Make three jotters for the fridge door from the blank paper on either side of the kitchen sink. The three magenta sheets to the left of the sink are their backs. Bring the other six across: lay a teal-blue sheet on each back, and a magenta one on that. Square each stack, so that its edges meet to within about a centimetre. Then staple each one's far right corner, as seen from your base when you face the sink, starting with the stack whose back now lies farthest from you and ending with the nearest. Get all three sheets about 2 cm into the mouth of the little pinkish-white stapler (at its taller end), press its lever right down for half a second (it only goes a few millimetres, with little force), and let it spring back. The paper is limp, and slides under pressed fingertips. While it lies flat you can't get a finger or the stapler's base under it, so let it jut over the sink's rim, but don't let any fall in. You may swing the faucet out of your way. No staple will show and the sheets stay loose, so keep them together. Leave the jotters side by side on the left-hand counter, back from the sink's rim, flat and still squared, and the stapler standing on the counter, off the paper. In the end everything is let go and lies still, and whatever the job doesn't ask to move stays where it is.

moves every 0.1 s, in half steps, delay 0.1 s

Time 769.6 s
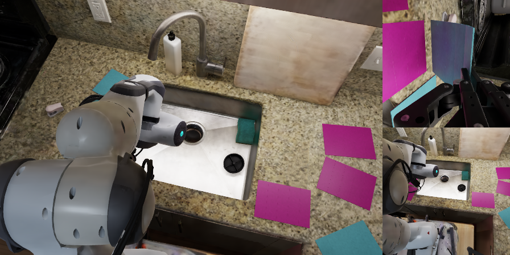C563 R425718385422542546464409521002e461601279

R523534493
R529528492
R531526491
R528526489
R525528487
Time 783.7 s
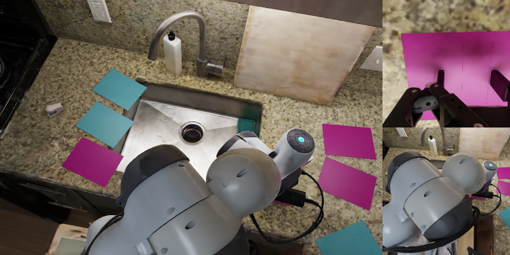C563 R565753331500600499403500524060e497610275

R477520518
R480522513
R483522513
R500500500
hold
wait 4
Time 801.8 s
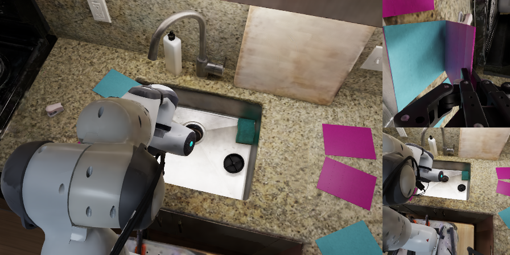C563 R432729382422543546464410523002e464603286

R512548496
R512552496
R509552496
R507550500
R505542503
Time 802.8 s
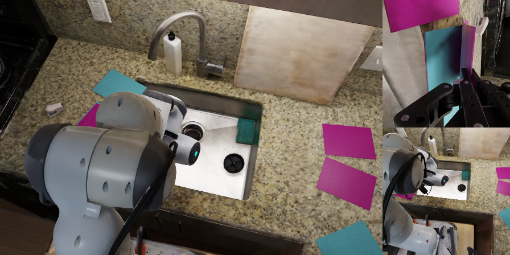C563 R434739378422543545463410523002e468607294

R503526514
R502520515
R502516515
R500514514
R500512514
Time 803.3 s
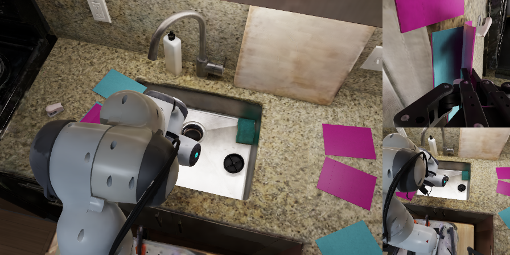C563 R435741378422543545463410523002e469608296

R500512512
R502510508
R500508504
hold
hold
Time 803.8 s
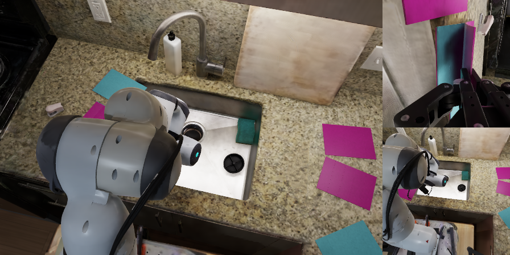C563 R435743380421542545464409521002e469609298

R498496499
R498494499
R499496497
R499496497
R499496497
R499496497
R499496497
R499496497
R499496497
R499496497
R499496497
R498498496
R499500494
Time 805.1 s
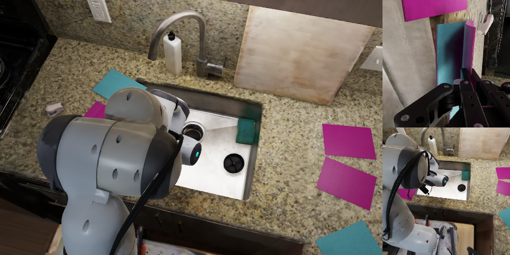C563 R435743380421542546464409521002e470610298

R499500494
hold
hold
hold
hold
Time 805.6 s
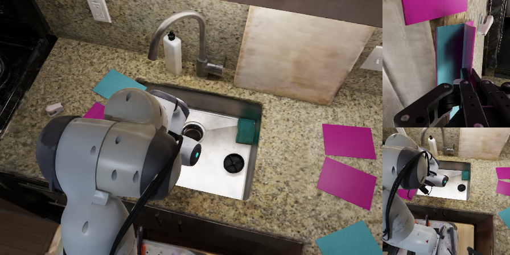C563 R435743380421542545464409521002e469609298

hold
R499500502500502500514
R499502502500502500514
R501502503500502500512
R502502501
hold
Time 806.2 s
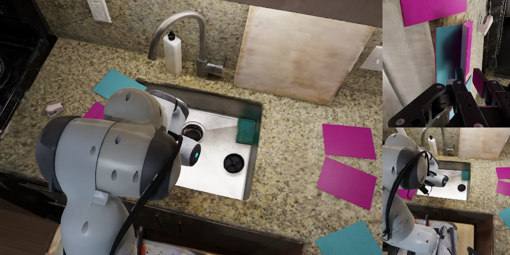C563 R434743380421542546464409521016e469609298

hold
hold
hold
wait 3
R517502492
R532502483
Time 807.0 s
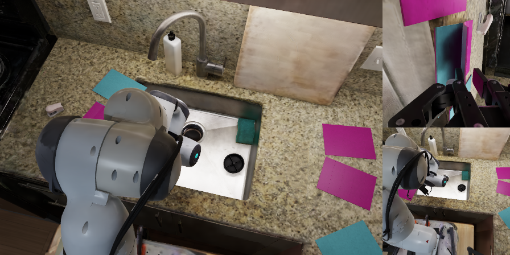C563 R435743380422542546464409521016e469609297

R553486469495498492500
R564472458491496485500
R574446450484496473540
R578422448479496463540
R567410450476496456540
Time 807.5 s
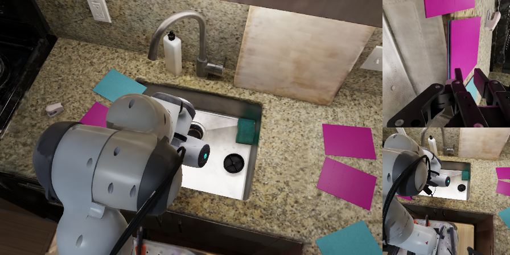C563 R445741375426550544457414526023e469606291

R556406453474498455533
R531430463483498468524
R508460472488498481516
R496488476492498490507
R494508480493496496500
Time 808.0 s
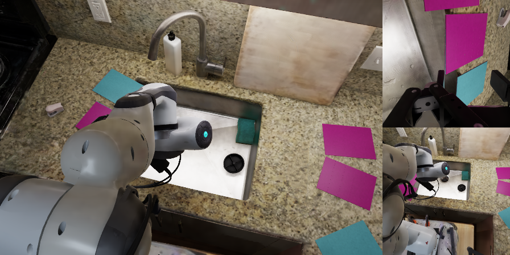C563 R454728371438569539441427534060e461599269

R495512485494496498500
R495510490494496498500
R496506495496496500500
hold
hold
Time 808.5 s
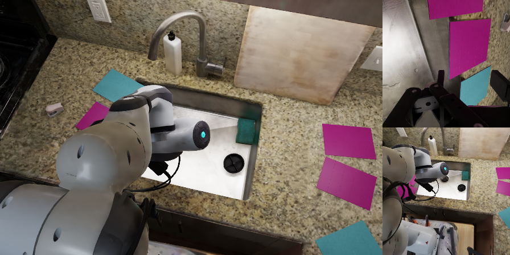C563 R453729368439570536439429536060e460599268

R504500505
R503500507
R503500507
R500500507
R500500504
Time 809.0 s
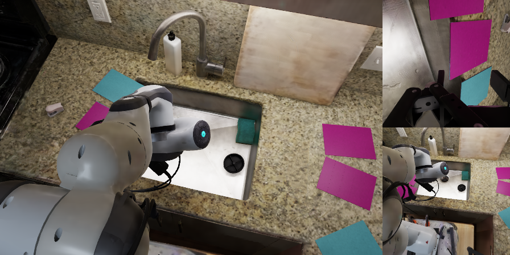C563 R454729368439571536439429536060e460599268

hold
hold
hold
hold
hold
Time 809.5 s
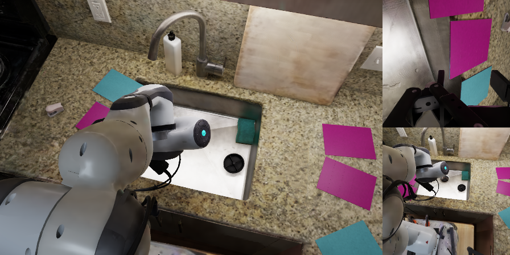C563 R454729369439571536439429536060e461599269

hold
R504496505e502500501
R522494518502498497500e507502511
R549492538503496495500e515504528
R584490562504496490500e528508549
R626490582505496489500e543516570
R669494595505494484500e561524586
R710502598503494481500e579532600
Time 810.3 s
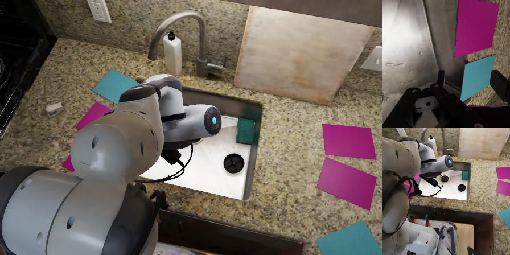C563 R466726377443574536433433532060e464600273

R748512591501494477500e597544604
R783522577497494475500e616556604
R702522555498496485500e593548578
R719528539496496483500e604558571
R751536515492494479500e615568561
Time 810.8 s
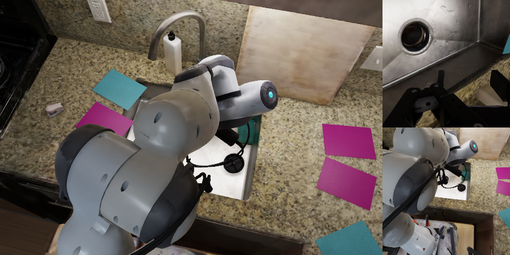C563 R512727388456583535422446531060e479607287

R808540484488494471500e635584552
R737530484491498480500e609570538
R755538456488500481500e618580527
R768546424484500476500e621590515
R702534443487498483500e592572511
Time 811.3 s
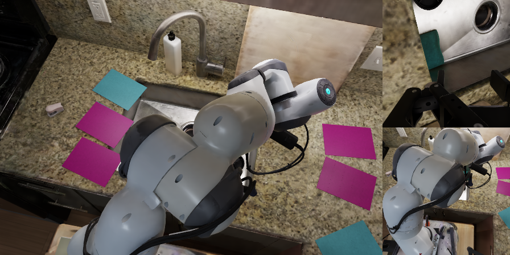C563 R561733381472592527413464533060e498617294

R722538411484502480500e602584500
R733542382480502480500e604592490
R752544349474504477500e610602480
R685534387484504485500e584582482
R670534381484506488500e579584476
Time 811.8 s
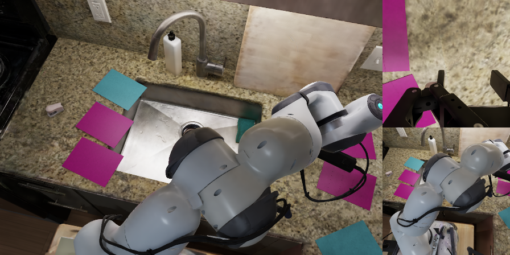C563 R604740357489599513409485539060e514630293

R650532382482504487500e571580474
R641528378482502487500e565578472
R620522389485504490500e556570471
R584518423492504495500e542556479
R547510463e526540488
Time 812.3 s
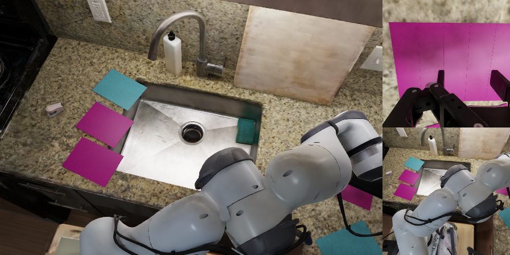C563 R631746332499600501410499543060e525642288

R520506494
R506502509
R501500510
R499500509
R497500508
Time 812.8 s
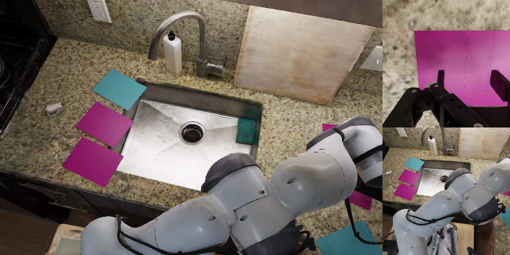C563 R636746329501600499410501544060e528645287

R498502506
R498502506
R500502504
hold
hold
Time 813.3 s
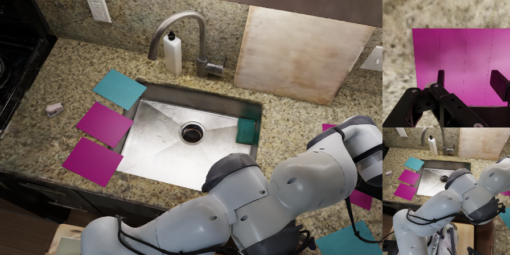C563 R636747330500600499410500543060e528646287

hold
hold
hold
hold
hold
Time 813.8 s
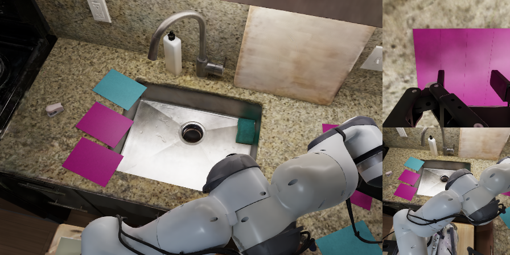C563 R636747329500600500410500544060e529647286

hold
R500516504
R500536507
R503546507
R506548506
R508544505
R513538506
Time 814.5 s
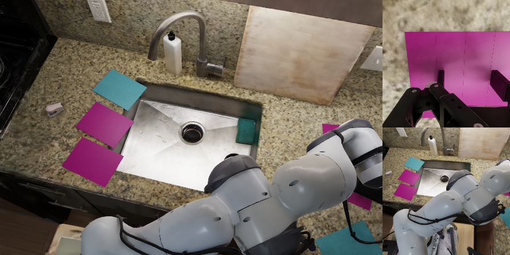C563 R634752330498600500410498543060e530649287

R510530506
R510530506
R481530512
R455528519500496496500
R427528522500494496500
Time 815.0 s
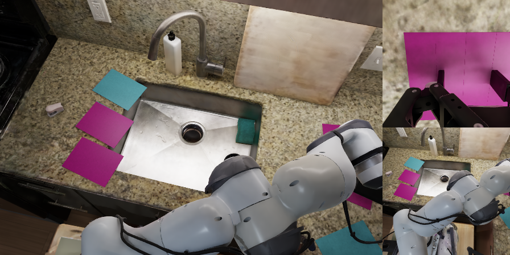C563 R635752330499600500410499543060e529649287

R399526526498492499500
R375524525497490501500
R365526519496490502500
R360526511496490502500
R359526506496492502500
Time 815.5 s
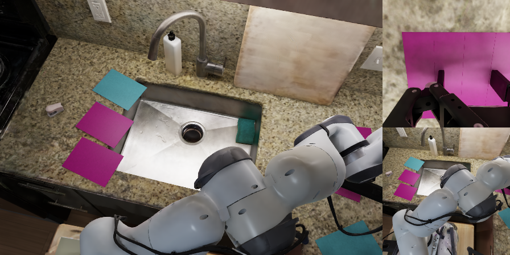C563 R625752337501600502408500539060e524640288

R360526501496492502500
R359524498496492502500
R359524498494494501500
R359524498494494501500
R359522498494494501500
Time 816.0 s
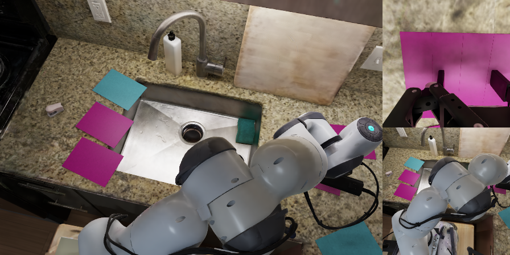C563 R608752341500600502405500533060e516630288

R362522498494494501500
R363524496494496501500
R363524496494496501500
R366516495494496501500
R366516495496496500500
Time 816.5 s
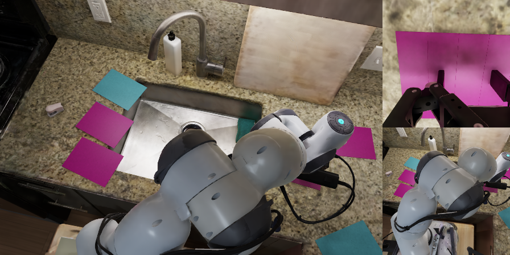C563 R590752346500600502404500527060e508622288

R393514489
R401510487496498500500
R411512487
R418512488497498498500
R433510486
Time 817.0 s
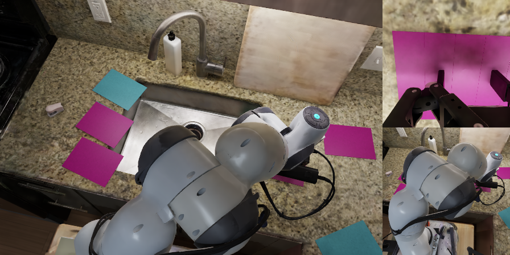C563 R576752348499600501403499523060e502617288

R438510487
R443510485
R446508485498502499500
R449508487
R452508486
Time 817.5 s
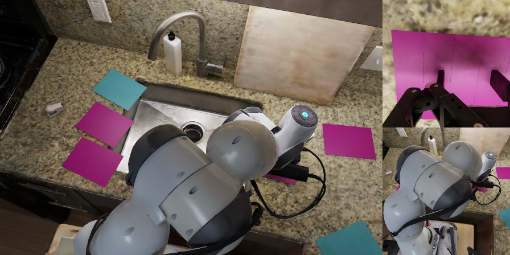C563 R569752349499600501402499521060e499615288

R454508487498502496500
R454508487
R455508488
R462508485
R469510485
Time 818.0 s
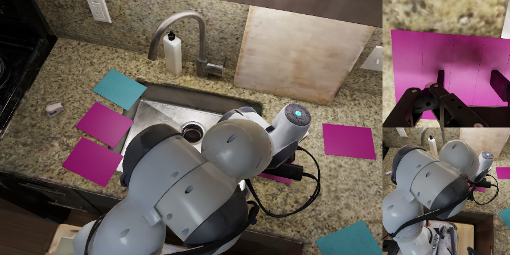C563 R565752350499600501402499520060e497614287

R475510484
R476510482
R500500500500500500500
hold
hold
hold
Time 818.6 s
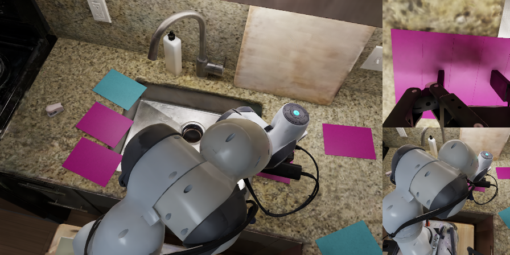C563 R565752350499600501402499520060e497613287

R499502494
R499500494
R499500494
R500500496
R500500496
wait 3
R499482497
R498462499
R487446499499500494500
R476434501499500490500
R457442504497500475500
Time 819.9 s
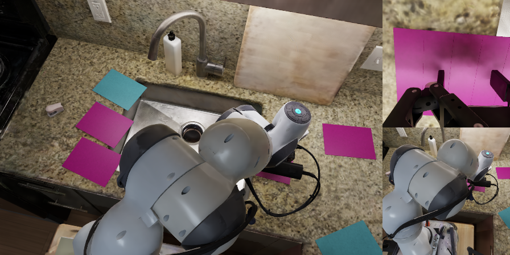C563 R565750350499600500402499520060e495612287

R440458502495502459500
R428472502494502446500
R419482501496502443500
R418482503499502442500
R422480503502502444500
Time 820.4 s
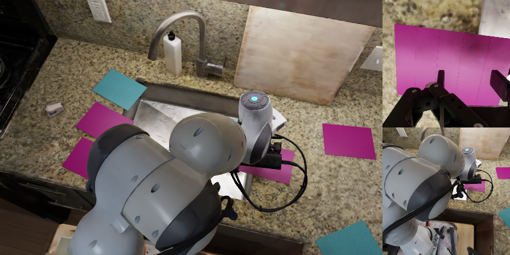C563 R559745351522597494404522518060e486608285

R427478506505502444500
R429478507505502444500
R438486504502504444500
R447492505500504443500
R467512503500502443500
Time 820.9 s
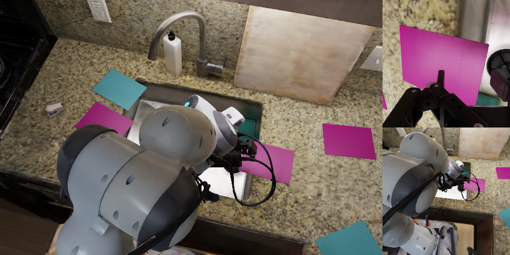C563 R546744351558581490421559516060e477606287

R482532505501500446500
R491536506502500463500
R504540505502498475500
R517530506503498481500
R522522509503498483500
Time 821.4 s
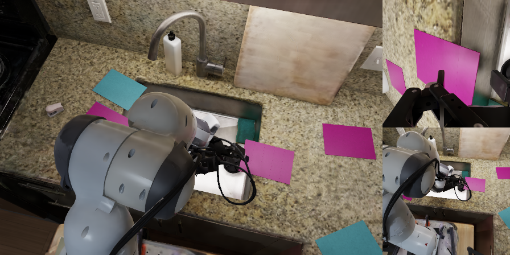C563 R544748350578561487440579515060e476609295

R522516509505498489500
R517512511503498495500
R516508508
R517504506
R516504505
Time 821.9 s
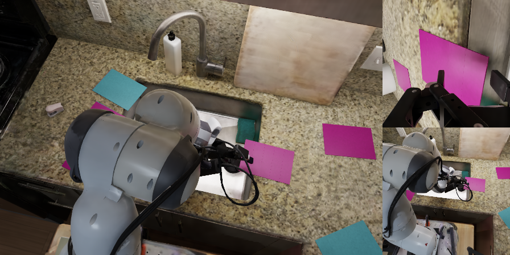C563 R549749349581557487445582515060e478611299

R517506503
R511508505504496500500
R506510506505496503500
R499512509505496503500
R496512510505496503500
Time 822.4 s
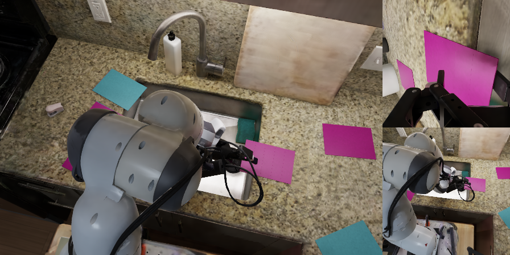C563 R552749348582555486446583514060e478612299

R494512510505496503500
R494512510505498503500
R495512508505498503500
R496508507
R498504503
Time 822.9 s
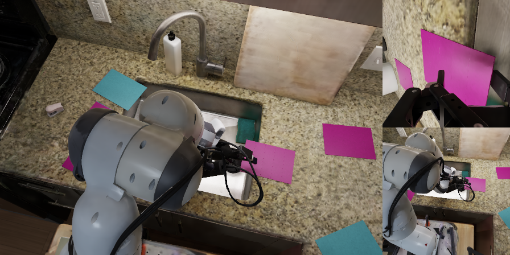C563 R552750349582556488446582515060e479612299

hold
hold
hold
hold
hold
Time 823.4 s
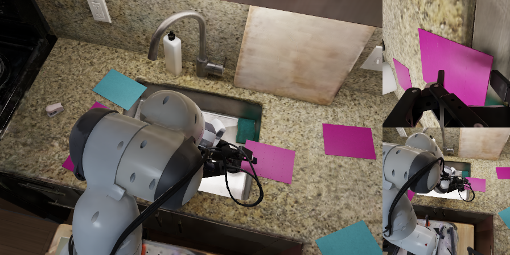C563 R552750349582557489445582516060e479612299

hold
hold
hold
hold
R500498500500500500460
R500498500500500500460
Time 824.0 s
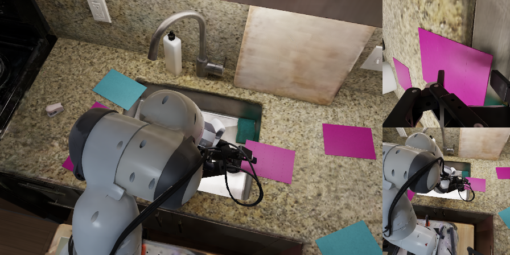C563 R552750350582557489445582516058e479612299

R500498500500500500460
R500498500500500500460
R500498500500500500462
R500498500500500500471
R500498500500500500480
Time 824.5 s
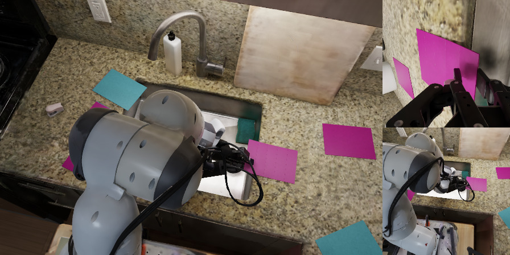C563 R552750350582557489445582516016e478612299

R500498500500500500489
hold
R494508498
R495508497
R495508497
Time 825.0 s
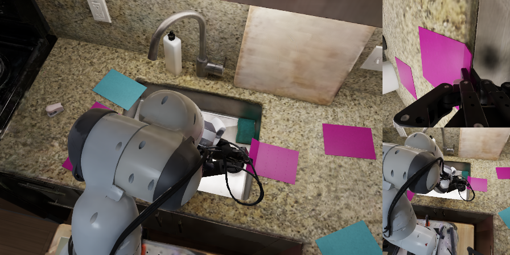C563 R552749350582556489446582516002e478611298

R495508497
R495508497
R495508497
R495508497
R464482505501500513499
R435454513504500524499
R406430521506500535499
R392404524509500539499
R395384521511500535499
R400374515509502534499
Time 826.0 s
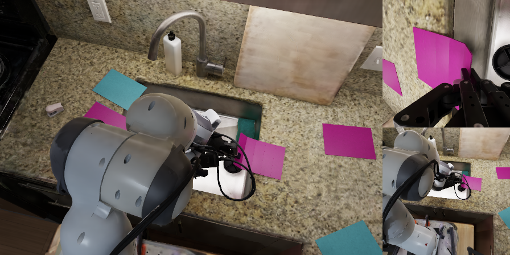C563 R541746354573568490434573518002e475607293

R404380513511502535499
R404390513511502535499
R408410515514502537499
R411424517515504540499
R435446509510504530499
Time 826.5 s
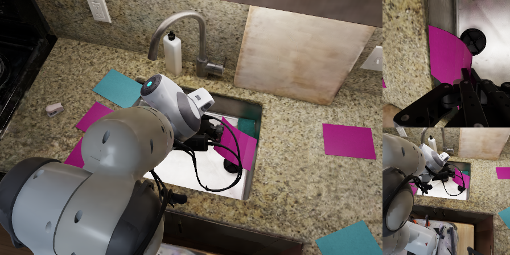C563 R521728361551586496417550525002e464600274

R437454514512504534499
R431462520514506537499
R421462528516506546499
R418456533519506548499
R443462523514504535499
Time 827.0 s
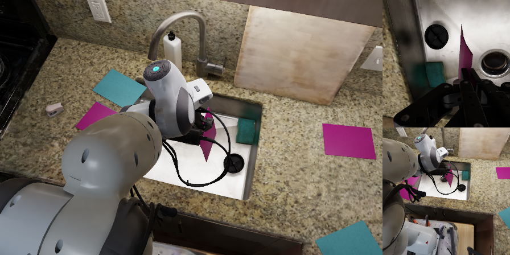C563 R507722366529596503409526532002e462599267

R442458527514504535499
R435458532516504538499
R420456540518506547499
R415452545520506551499
R412450546520506551499
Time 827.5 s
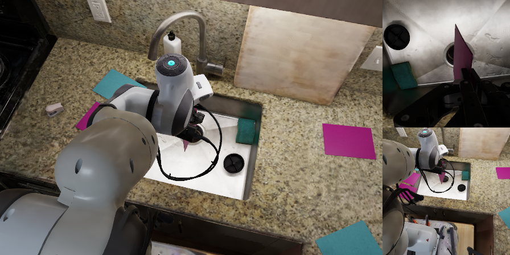C563 R495718373504599513407499538002e461599264

R409450547519506552499
R407452545519504552499
R405452546519504552499
R426460534513500539499
R426466538514500537499
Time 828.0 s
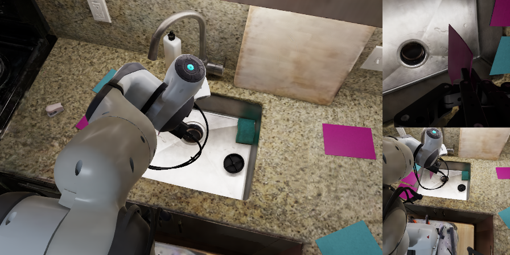C563 R480713381477594526415467541002e462599264

R422470545515500540499
R432474540514500535499
R428480549514498535499
R423482558515500536499
R430482555515498533499
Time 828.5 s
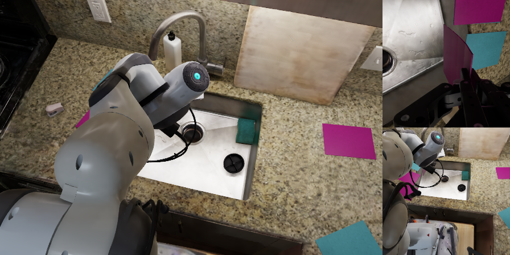C563 R469711387460585535424448540002e463599266

R427486560515498533499
R423488565516500534499
R429486564517500532499
R424490568517500532499
R421492573518500531499
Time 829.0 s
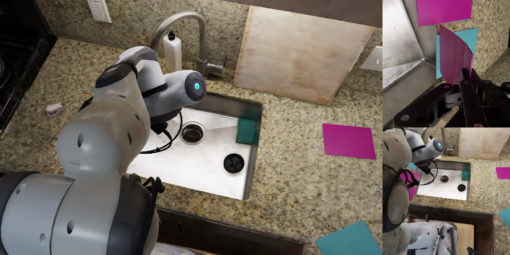C563 R457712396447573543436433537002e462600273

R422492574518498531499
R418496578520498529499
R418496581520500529499
R421496580520500529499
R438490565517500522499
